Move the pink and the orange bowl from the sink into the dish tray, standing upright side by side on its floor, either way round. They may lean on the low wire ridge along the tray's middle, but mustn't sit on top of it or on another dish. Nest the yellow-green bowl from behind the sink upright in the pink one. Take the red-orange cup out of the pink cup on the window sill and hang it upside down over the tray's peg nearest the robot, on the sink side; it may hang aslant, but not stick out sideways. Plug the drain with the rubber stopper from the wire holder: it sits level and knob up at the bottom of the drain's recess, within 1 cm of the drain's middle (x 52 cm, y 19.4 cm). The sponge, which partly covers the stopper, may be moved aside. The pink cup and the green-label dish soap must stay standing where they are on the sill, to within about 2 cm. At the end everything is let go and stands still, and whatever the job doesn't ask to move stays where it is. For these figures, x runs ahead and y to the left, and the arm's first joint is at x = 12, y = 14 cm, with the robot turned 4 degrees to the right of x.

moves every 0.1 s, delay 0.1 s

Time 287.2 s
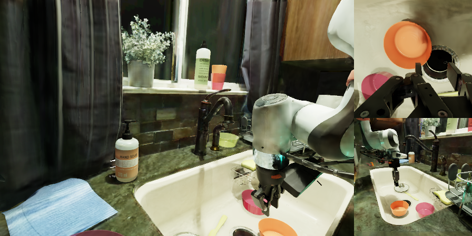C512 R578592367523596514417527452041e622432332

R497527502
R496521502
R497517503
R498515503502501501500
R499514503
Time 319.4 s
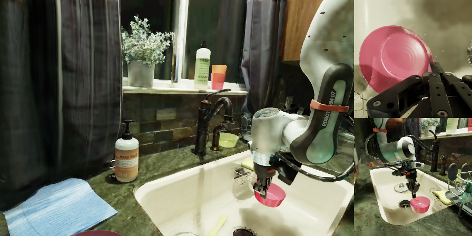C512 R591603400522596519429530436003e609442343

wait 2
R503481500
R507462500
R512440499
R515422496
R518411490
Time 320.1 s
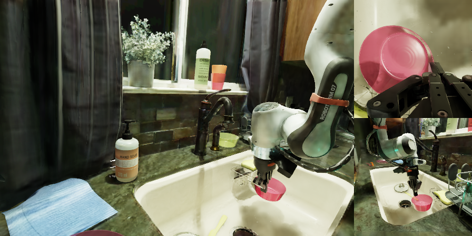C512 R592599402523595520429530437003e612440342

R514431485
R515431483
R516432482
R518425484
R518419487
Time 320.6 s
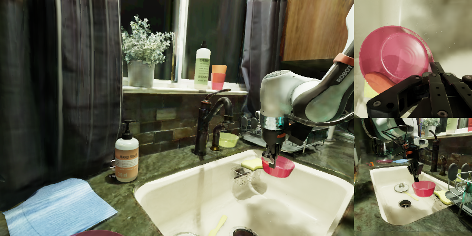C512 R597571403524595519429531437003e634428324

R519415487
R523416491
R525418495501500502498
R531423506
R535428514
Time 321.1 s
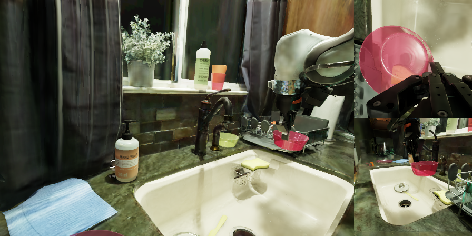C512 R605542403523595519428530437002e654426306

R537444521
R536459525
R535471527
R525482521
R525487524499501499498
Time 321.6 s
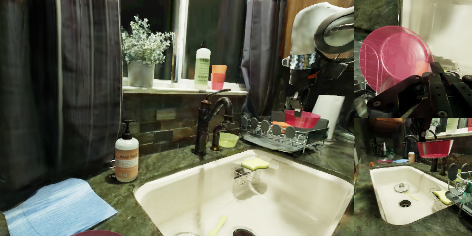C512 R618523411521596520428529437002e663427299

R527490528
R532492534
R527494529
R527497532
R527500535
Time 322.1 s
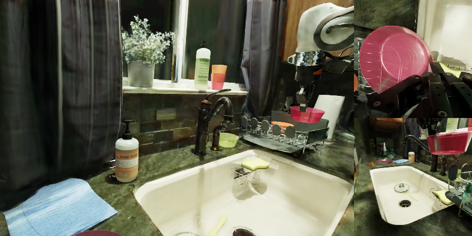C512 R628520419522596519427529438002e662427301

R530502540
R524502535
R524503537
R525503539501501500498
R528503543
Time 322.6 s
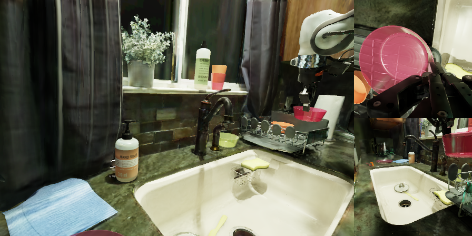C512 R638520429522596518427528438002e658426307

R524502537
R525503538
R526503540
R529503543
R525502537
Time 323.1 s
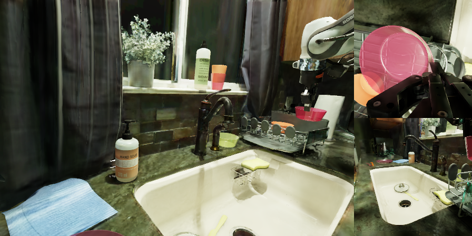C512 R648521440522596517426527438002e653426315

R526503539
R527503541
R531503544
R527502538
R528502540502500498498
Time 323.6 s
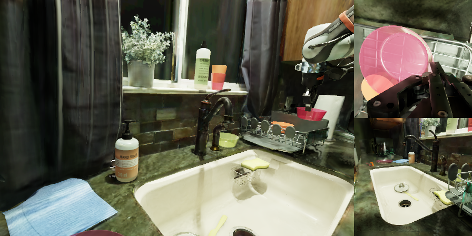C512 R657522451521596517426527438002e647427325

R529503541502500498498
R532502545502500498498
R528502539502500497498
R525512537502500497498
R522523536502500497498
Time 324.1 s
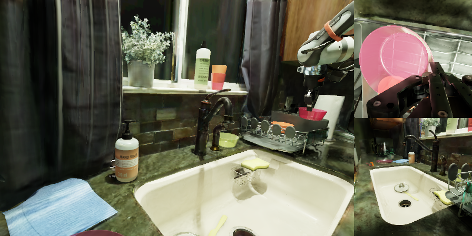C512 R667524462520597517425526439002e640430336

R520527533502500497498
R513535524502500497498
R504540517502500497498
R497539511
R494536507
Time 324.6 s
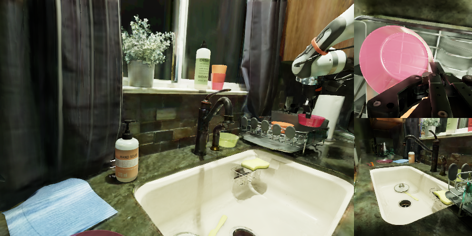C512 R672535469522596517425528439002e635435346

R495532504
R497527503
R498521502
R498517502
R498514503
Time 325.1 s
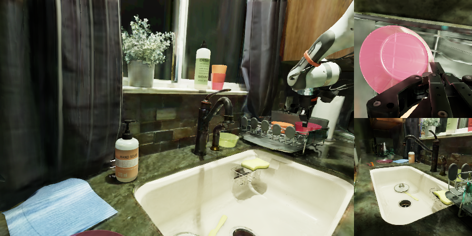C512 R672546469523596516426528439002e632438351

R497512503
R497512503
R497512503
R498512502
R498510502
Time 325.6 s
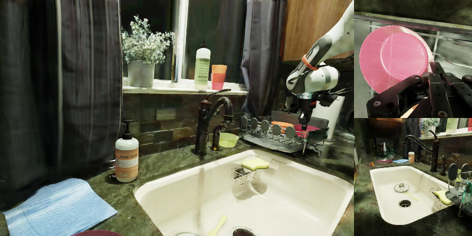C512 R671550469523596516426528440002e632440353

R498507502
R497505502
R497505501502499500520
R497505501502499500520
R498505500501499500518
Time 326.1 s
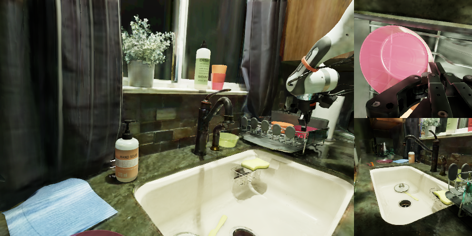C512 R671551470523596517426529440009e632440353

R499502500501499500508
hold
R500497501
R500497500
R499498500
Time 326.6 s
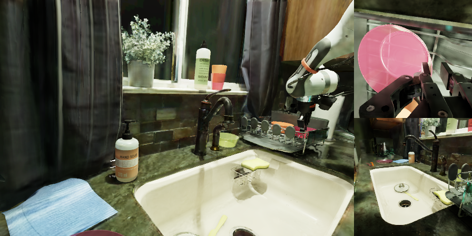C512 R671553470523595519426530439022e632440354

R499498500
R499498500
R499498500
R499498500
R499498500
R500498500
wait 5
R497487496
R494473494
R488453491
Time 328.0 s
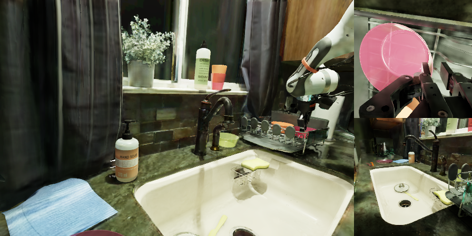C512 R671551470523595519426530439022e632439352

R485438488
R474443487498495500500
R466455487498490500500
R469474488498489499500
R465489488498485498505
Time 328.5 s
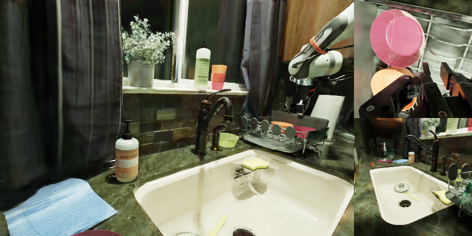C512 R662533469519596521431529434022e636433343

R461498487497482498505
R469502488497485498500
R466501489498483498500
R463500489498481498500
R470500490499484498500
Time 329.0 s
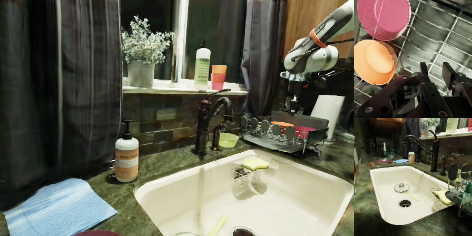C512 R649530466515596523446528421027e636431338

R466499490499483499500
R463499490500481499500
R470500491500484499500
R466500491500482499507
R463501492500481499507
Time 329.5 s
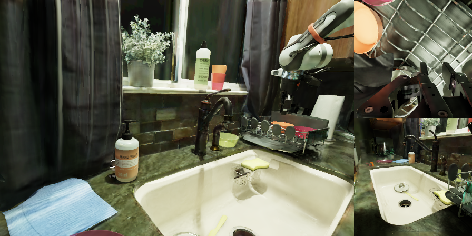C512 R635529464510596524465526410028e637430335

R469501493500484499505
R465502493500483500500
R461503492500481501500
R467504493500485501500
R463507492500484501500
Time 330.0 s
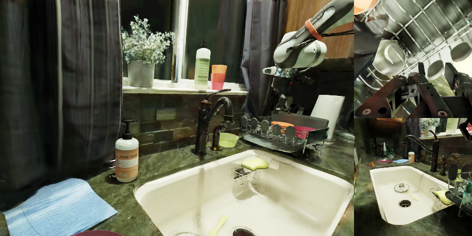C512 R623528462506597525485526405034e636429333

R460510491500483501500
R463511492500485501500
R461515491500485501505
R460519490500484501505
R459522490499484501500
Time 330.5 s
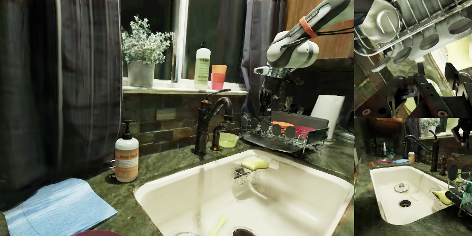C512 R608530459500597525508525404037e634429332

R459528490499485501500
R459532492500486501500
R460535493500486500500
R472529496500491500500
R474530495500492500500
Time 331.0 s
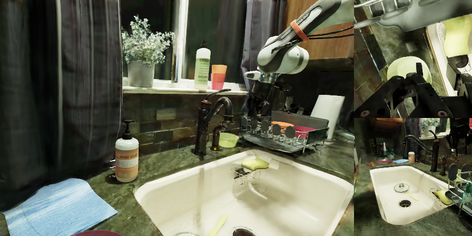C512 R594536454494597524525525406039e631430333

R476530496500493500500
R475531495500493500500
R476530495500493500500
R483524497500495500500
R486521498500497500500
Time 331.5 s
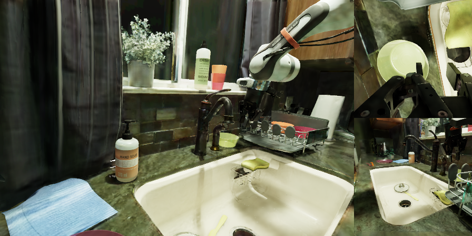C512 R583545451491597522537524410039e627432336

R489519499500498500500
R490518499500498501500
R490517499
R491517499501499500500
R492517499501499500500
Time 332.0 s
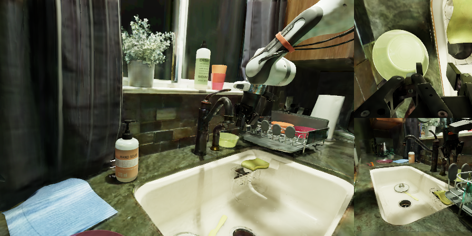C512 R580548450490597521540524411039e625433338

R492517499
R493516499500499500500
R495514500
R497512501
R498510501
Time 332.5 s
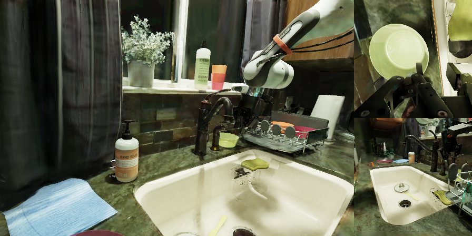C512 R577551449490597521542524412039e623434338

R498509502
R498508501
R499506501
R500503501
R502500501
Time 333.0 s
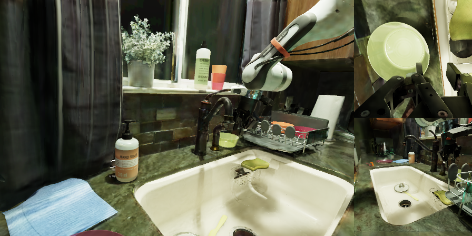C512 R576554449490597521542524412039e622434339

R502498501
R501498501
hold
hold
hold
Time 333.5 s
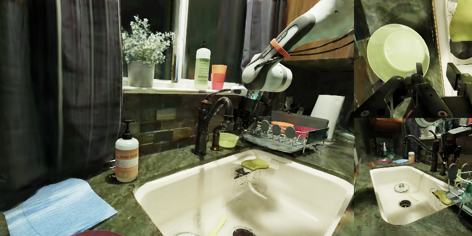C512 R577554449490597522542524412039e622435340

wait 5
R499508502
R498517504
R497526506
R497533508
R496536510
R495536511
R495527510
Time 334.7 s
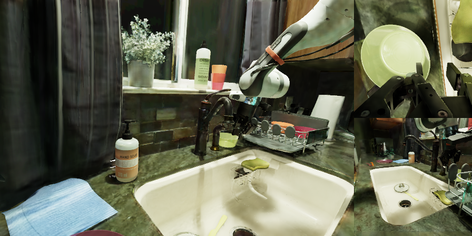C512 R577560450490597522541524412039e619437342

R496517509
R497509507500499500461
R498505505500499501461
R498504504500499501465
R498505503500499501475
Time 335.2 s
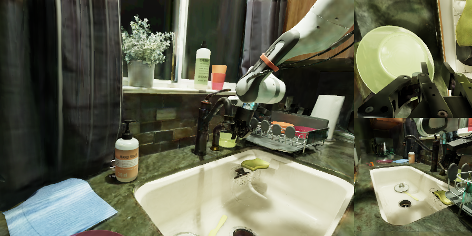C512 R576565452490597522542524412021e616440346

R499505503500500500484
R499504502500500500494
R499504501
R500504500
R500504500
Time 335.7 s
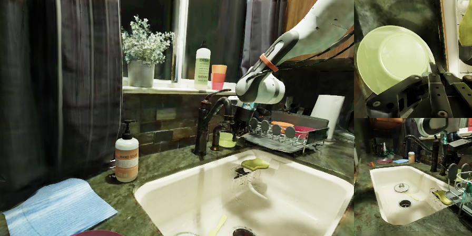C512 R575565453489597522542524412003e617440346

R501504499
R501504499
R501503499
R501503499
R504486498
R507469498
R514452496
R523436494
R522444491
R518458489
